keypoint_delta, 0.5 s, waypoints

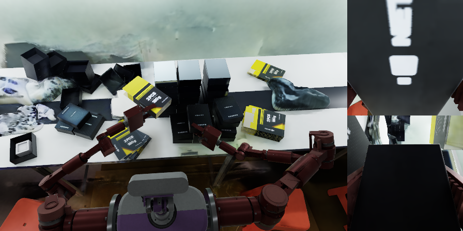R 112 1015 620, -81 0 59, 1 -100 1, 53. L -116 883 658, 81 4 59, 11 -99 -9, 58. Camera 1202, 0 82 57, 100 0 0

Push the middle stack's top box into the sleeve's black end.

R500485498500459500499540499 L498497500499505500500496500
